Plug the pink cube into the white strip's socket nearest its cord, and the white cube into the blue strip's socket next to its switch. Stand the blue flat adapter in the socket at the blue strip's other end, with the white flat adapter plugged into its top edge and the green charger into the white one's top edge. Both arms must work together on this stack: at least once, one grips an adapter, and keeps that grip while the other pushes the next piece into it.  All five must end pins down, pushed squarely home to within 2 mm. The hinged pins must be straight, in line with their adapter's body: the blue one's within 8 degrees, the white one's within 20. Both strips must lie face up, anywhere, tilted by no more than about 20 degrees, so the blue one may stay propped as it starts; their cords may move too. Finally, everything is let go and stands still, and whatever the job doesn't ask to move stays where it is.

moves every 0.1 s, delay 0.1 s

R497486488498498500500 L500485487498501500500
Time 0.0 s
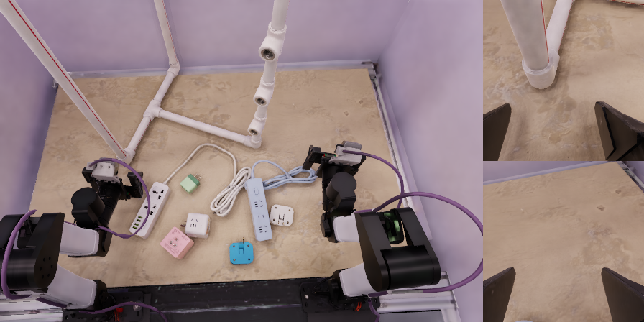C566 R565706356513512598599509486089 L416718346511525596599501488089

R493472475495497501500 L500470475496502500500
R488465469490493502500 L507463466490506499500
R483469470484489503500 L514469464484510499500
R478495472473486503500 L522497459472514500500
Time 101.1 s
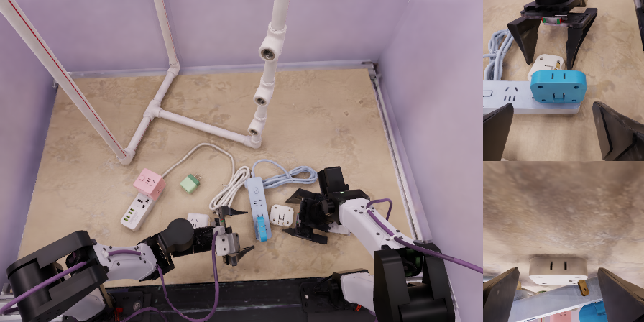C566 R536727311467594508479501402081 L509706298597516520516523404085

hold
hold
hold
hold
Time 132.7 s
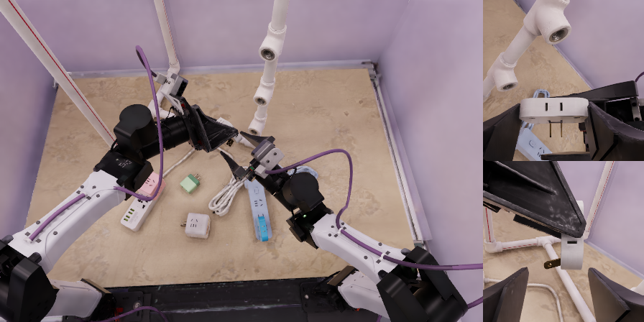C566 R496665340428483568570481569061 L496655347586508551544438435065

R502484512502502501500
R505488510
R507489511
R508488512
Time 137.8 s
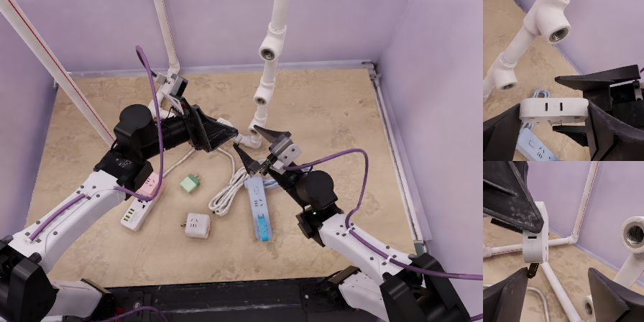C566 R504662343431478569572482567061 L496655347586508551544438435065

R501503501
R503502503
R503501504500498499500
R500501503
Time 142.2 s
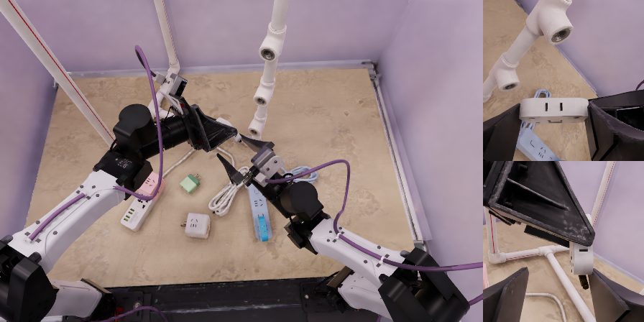C566 R495662337430477568572483568061 L495655347585508551545438435065

R499513494500499497500
R499513494500499497500
R499511495
R498507496
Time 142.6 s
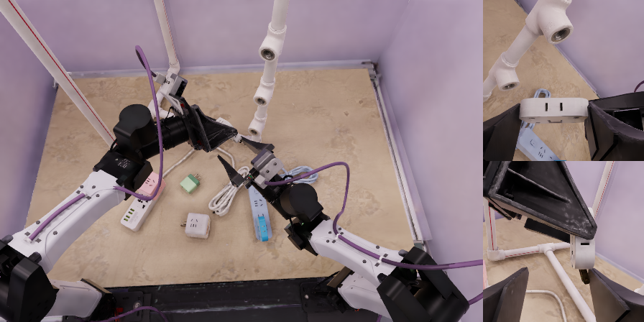C566 R495664336430477568572482567061 L495655347586508551544438435065

R498504497
R498504498 L500498501
R498503498 L500498501
R498503498 L500498502
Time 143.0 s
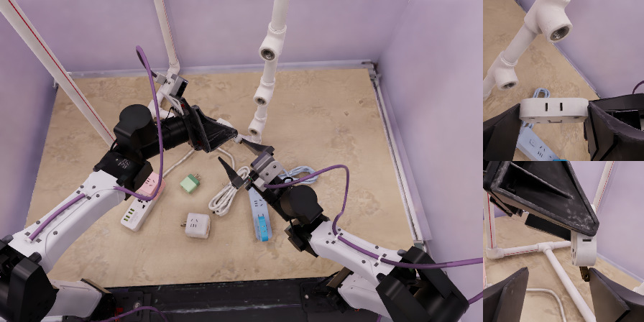C566 R495664336431477568572481567061 L495656346586508551544438435065

R498503499 L500498502
R498503499 L500498502
R499503499 L500498502
R499503499 L500498501
R499503499 L500498501
R499503499 L500498501
R499502499 L500498501
R499503500 L500498501
R499502500 L500498501
R499502500 L500498501
L500498501
L500498501
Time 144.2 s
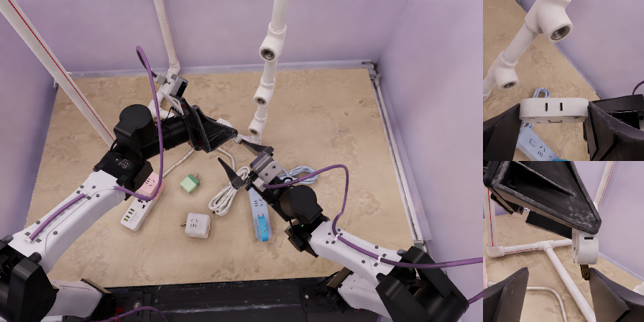C566 R495665336430478568572481567061 L495656346586508551544438435065

L500498501
R498500497 L500498501
R496500495499499501500 L500498501
R497500495 L500498500
R499498497 L500498500
R499498497 L500498500
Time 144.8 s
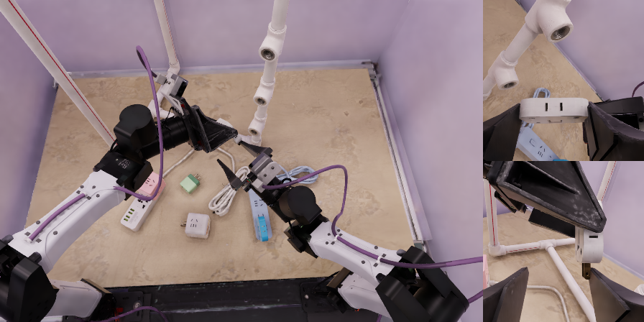C566 R494666335430479568571481567061 L495656347586508551544438435065

R499498497 L500498500
R499498497 L500498501
R499498497 L500498500
R499498498 L500498500
R499498498 L500498501
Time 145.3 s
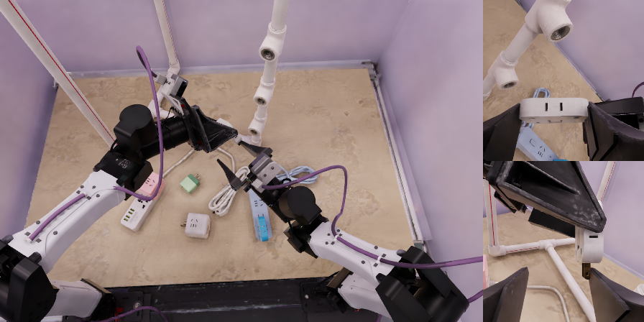C566 R494666335430479568572481567061 L495656346586508551544438435065

R499498498 L500498501
R499498498 L500498501
R499498498 L500498501
R499499499 L500498501
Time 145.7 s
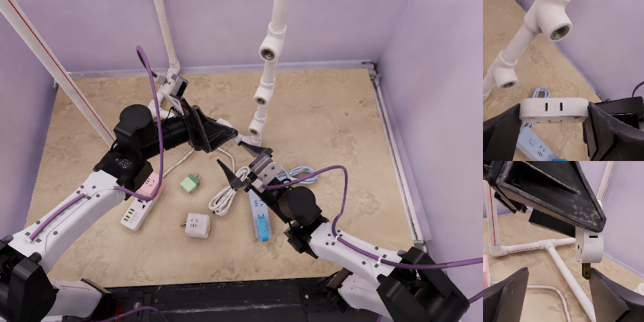C566 R494666335430479569572482567061 L495656346586508551544438435065

R499499499 L500498501
L500498501
L500498501
L500498501
L500498501
L500498501
L500498501
L500498501
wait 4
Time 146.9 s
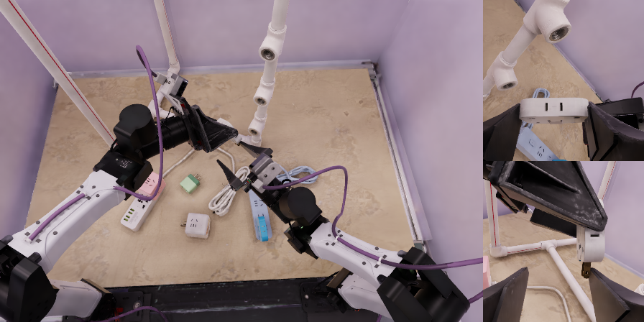C566 R494665334430478568572482567061 L496655346586508551544438435065

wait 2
R500500500500500499520
R500500500500500500520
R501500501500501500514
R505500505 L500504498
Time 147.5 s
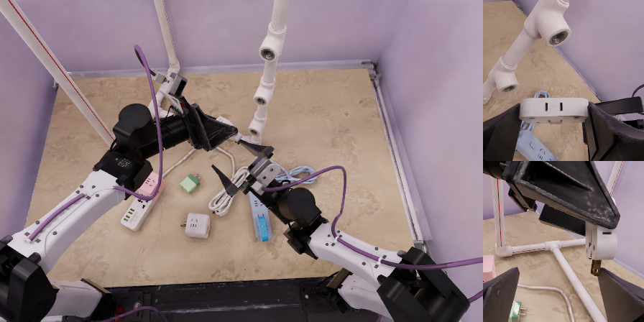C566 R493665333428478566570482570081 L495654347585507552544438435065

R505500505500503500500 L500504498
R505500504 L500504498
R514509503500503500500 L500504498
R524518501499503500500 L500504498
R525519500 L500504498
R523506501502503503500 L500505497
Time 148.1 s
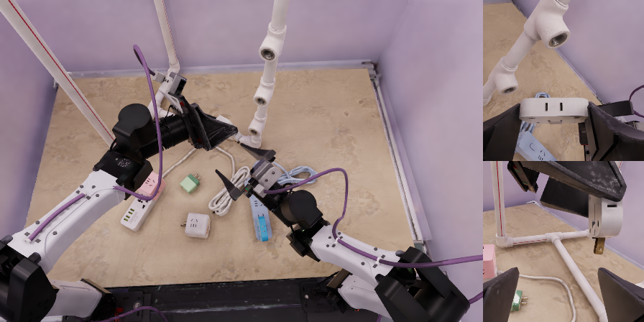C566 R496672332428483567569482570081 L495654347585506552544439434065

R518492499504501498500 L500506497
R517490498504501491500 L500506498
R520493497503500483500 L500505498
R520503496501499476500 L501505498
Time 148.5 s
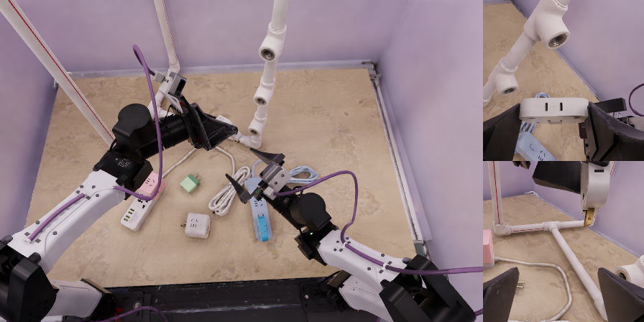C566 R501674331427486567568480570081 L495654347585506552544439434065

R519513498499498473500 L505509484500503507490
R516516498498496472500 L510513470502506513490
R513514499498496477500 L510513466503506514490
R513513497498495477500 L507513461507507516490
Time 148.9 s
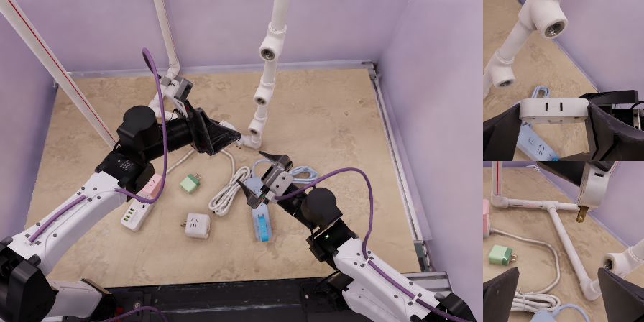C566 R506676329423502564560467573081 L498656343587511549545440434065

R514511495498494478500 L503515462509507517490
R513506496499495481500 L500518469508506515490
R514505493499493481500 L501526467509507517490
R514508491499491480500 L502533466510508518490
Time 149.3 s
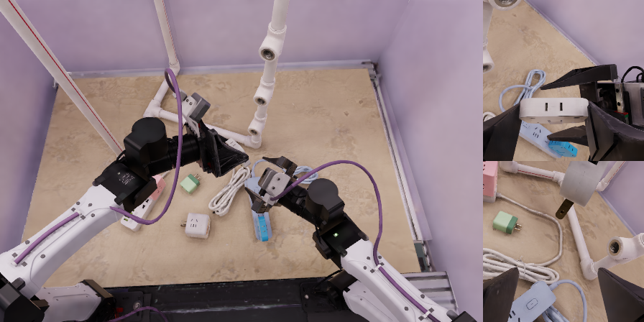C566 R510682326421519558548461578081 L502657332589518542545451425065

R513506493499492483500 L501530471508507516490
R513507490499489483505 L503529469511508515490
R513509486497487483505 L503528469513508515490
R511504489499489486500 L502524474512507513490
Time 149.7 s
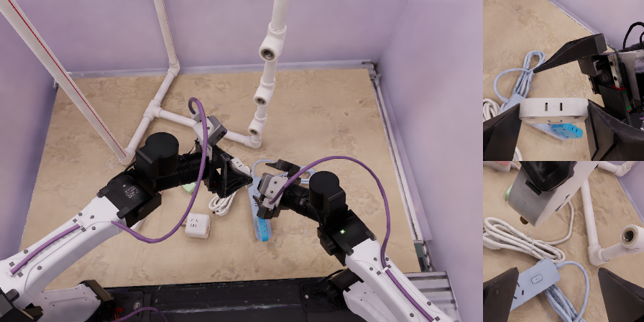C566 R513686323421532551537458583082 L504663323589526537545461419065

R511507485497486486500 L504524472514508512490
R511511481496483487500 L505525472516509512490
R510508485497486489500 L503523478513507510490
R509512481495483492500 L507522475516508509490
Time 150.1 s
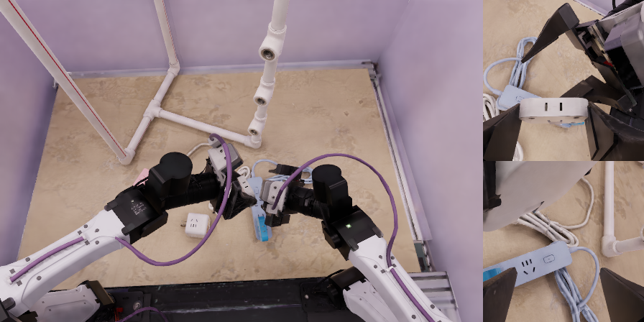C566 R517690318420547538519460589085 L508670312589533530539477411065

R507515475493480493500 L509522476518509508490
R506510481495483496500 L507518481516507506490
R505512477494481500500 L511516479518509504490
R504515472493479504500 L514514482521509502490
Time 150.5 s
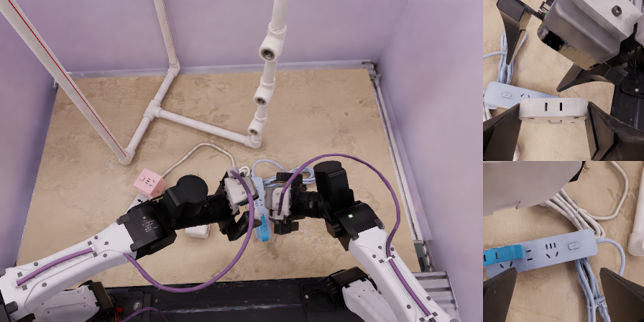C566 R520696312419555522504467594085 L511677303589538525531491405065

R503509478495483504500 L512511486518507502490
R501512477495484508500 L515512485518507501490
R499510477496485511500 L515512490517506501490
R500513477495487513500 L516517489517506501490
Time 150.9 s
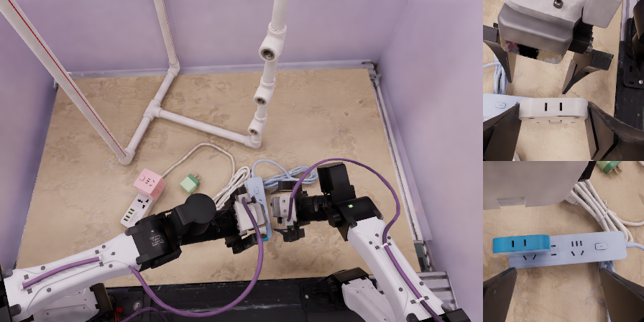C566 R522702307416553507491474596085 L515679297591536523522506403065

R500512479495490511500 L512517492513505502490
R498508482497492512500 L508516498510503501490
R498505486499494512500 L505513503507501500490
R498506488499496512500 L504514504506501500490
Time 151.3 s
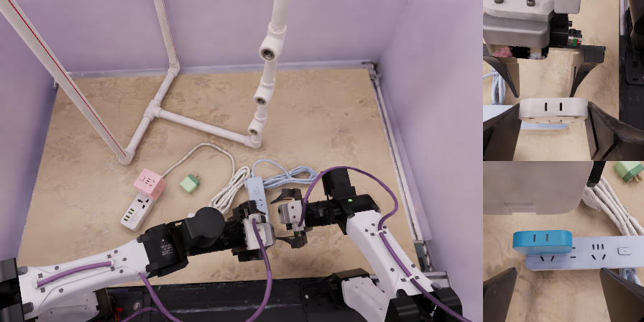C566 R522707302411546497486479597085 L519683293591535521516516403065

R499505489498497511500 L503516502505501500490
R498502492499497510500 L503515501504501501490
R498501494500498510500 L503514500504501500490
R498502493499498509500 L503512500504501500490
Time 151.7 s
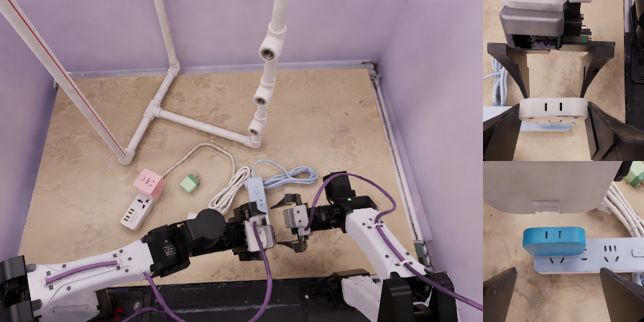C566 R523710300408540494485480597085 L519686294591535522516519403065

R499502492499499509500 L503514500504501500490
R499499496499499508500 L502512500503501501490
R499496497500500506500 L502510500503501501490
R499494498500500505500 L501507500
